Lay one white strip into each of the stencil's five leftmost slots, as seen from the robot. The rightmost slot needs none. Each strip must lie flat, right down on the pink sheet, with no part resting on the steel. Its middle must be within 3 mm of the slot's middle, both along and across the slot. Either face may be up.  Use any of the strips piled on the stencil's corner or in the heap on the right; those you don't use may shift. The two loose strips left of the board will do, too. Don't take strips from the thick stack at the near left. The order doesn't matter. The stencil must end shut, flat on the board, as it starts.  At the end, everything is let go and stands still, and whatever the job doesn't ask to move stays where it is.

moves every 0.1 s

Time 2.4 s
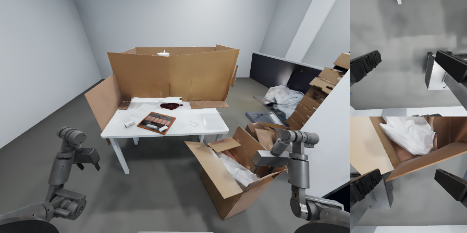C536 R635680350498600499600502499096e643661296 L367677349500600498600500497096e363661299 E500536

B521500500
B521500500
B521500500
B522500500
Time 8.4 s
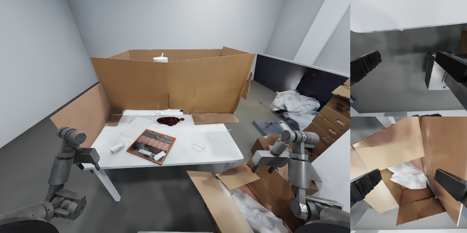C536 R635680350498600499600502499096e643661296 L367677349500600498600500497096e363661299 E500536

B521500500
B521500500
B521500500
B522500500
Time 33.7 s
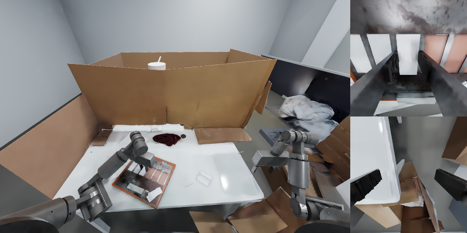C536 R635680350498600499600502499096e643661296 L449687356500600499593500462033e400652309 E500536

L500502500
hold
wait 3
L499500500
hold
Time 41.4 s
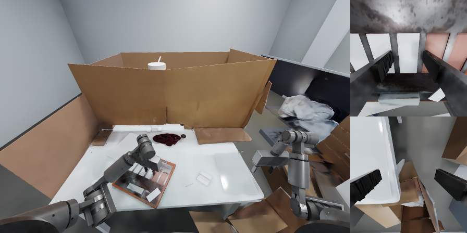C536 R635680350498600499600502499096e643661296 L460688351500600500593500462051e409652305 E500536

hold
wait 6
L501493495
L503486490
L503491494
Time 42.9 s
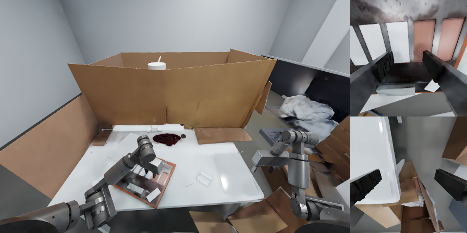C536 R635680350498600499600502499096e643661296 L463684341499600500587501451051e411653302 E500536

L530498413500538500500e513515462
L522497428499531499500e510511468
L509499470499512499500e505504486
L502500495
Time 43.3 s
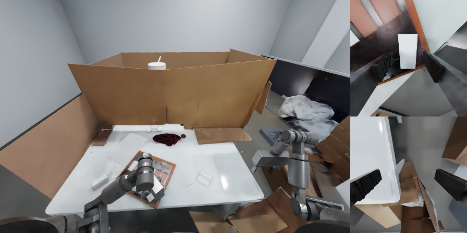C536 R635680350498600499600502499096e643661296 L471683319500600500566500425051e414657292 E500536

hold
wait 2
L500505500e498501499
L500514501e494504497
L499516500e493504497
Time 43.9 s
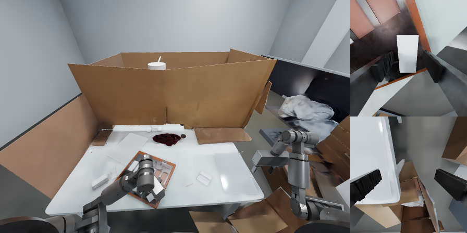C536 R635680350498600499600502499096e643661296 L471687319500600500566500425051e413658291 E500536

L499507499e497502498
L499501500
hold
hold
hold
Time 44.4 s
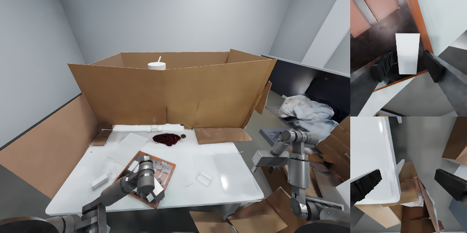C536 R635680350498600499600502499096e643661296 L471688319500600500566500425051e412658291 E500536

L500500500500500500476
L500500500500500500476
L500500500500500500492
L500500500500500500494
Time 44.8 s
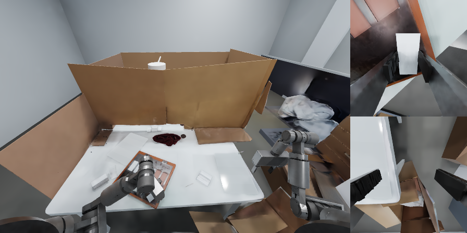C536 R635680350498600499600502499096e643661296 L471688319500600500566500425033e413658291 E500536

L500500500500500500494
L500500500500500500494
L500497500500500500504
L500493500
L501489506
L501486511
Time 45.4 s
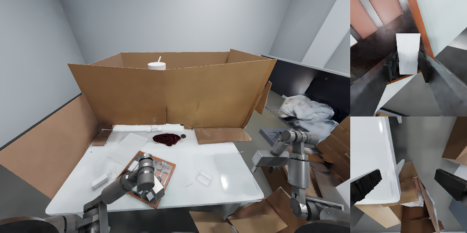C536 R635680350498600499600502499096e643661296 L471684321500600500566500425033e414657292 E500536

L500491507e500494512
L500498501e497497507
hold
hold
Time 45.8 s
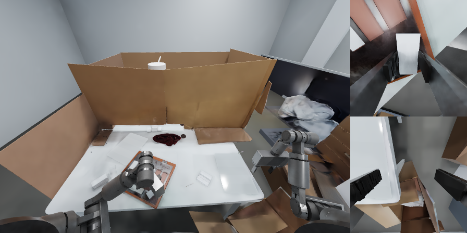C536 R635680350498600499600502499096e643661296 L470683322500600500566500425033e413656295 E500536

hold
L501501517500491501500e502496507
L502506552500473501500e505488519
L500508573500462500500e506483526
L497507557500470500500e504486520
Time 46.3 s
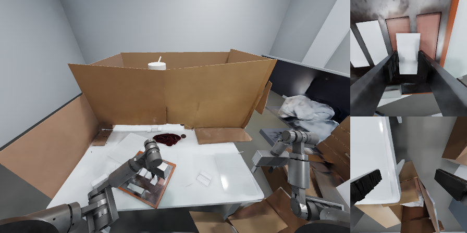C536 R635680350498600499600502499096e643661296 L471686343500600500590500457033e415651302 E500536

L497502523500488500500e502494508
L499499503
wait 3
L500501500
L500502500
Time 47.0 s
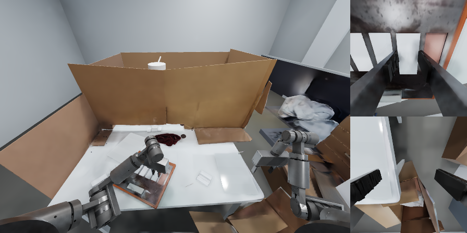C536 R635680350498600499600502499096e643661296 L470686347500600500593500462033e416649304 E500536

L500502500
L500503500
L500503500e493500505
L500503500e492499507
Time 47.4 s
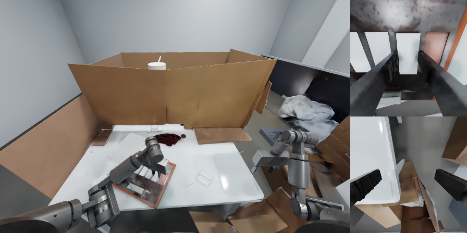C536 R635680350498600499600502499096e643661296 L470688346500600499593500462033e415649305 E500536

L499501502
hold
hold
hold
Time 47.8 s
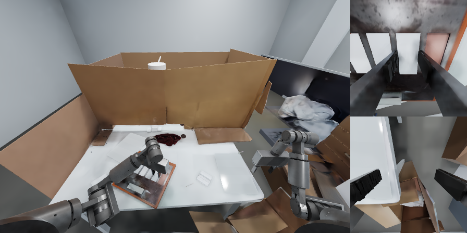C536 R635680350498600499600502499096e643661296 L470688347500600499593500462033e414649306 E500536

L500500500500500500518
L500500500500500500518
L500500500500500500505
hold
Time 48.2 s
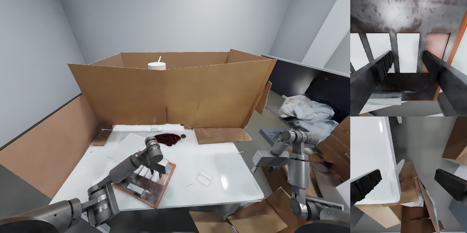C536 R635680350498600499600502499096e643661296 L470688347500600499593500462051e414649306 E500536

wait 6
L496483496
L493466492
L494462492
L494462492
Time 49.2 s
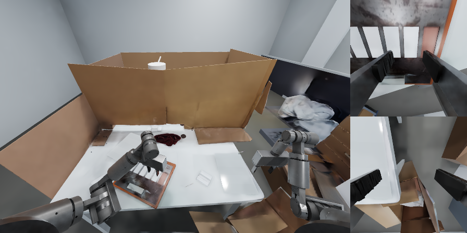C536 R635680350498600499600502499096e643661296 L467674343499600499593501462051e416647307 E500536

L497479496
L501496500e496498505
Le495499504
hold
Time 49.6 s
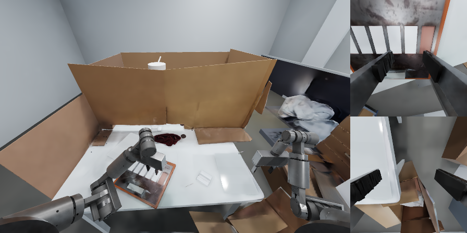C536 R635680350498600499600502499096e643661296 L467671343500600499593500462051e416645309 E500536

hold
hold
hold
hold
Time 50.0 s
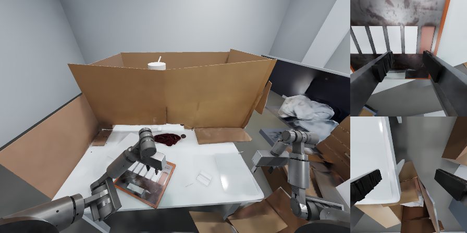C536 R635680350498600499600502499096e643661296 L467671343500600499593500462051e417645309 E500536

hold
hold
hold
hold
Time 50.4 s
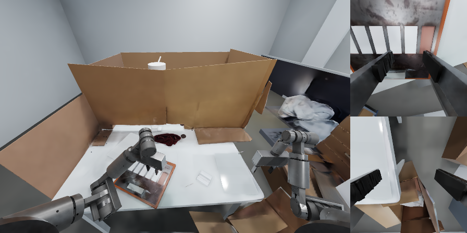C536 R635680350498600499600502499096e643661296 L467671343500600499593500462051e416645309 E500536

hold
hold
hold
hold
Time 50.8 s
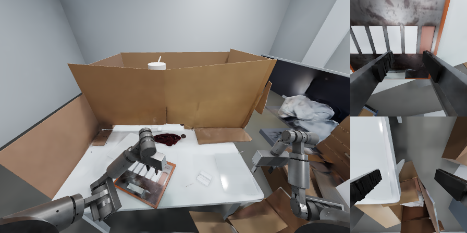C536 R635680350498600499600502499096e643661296 L467671343500600499593500462051e416645309 E500536

done
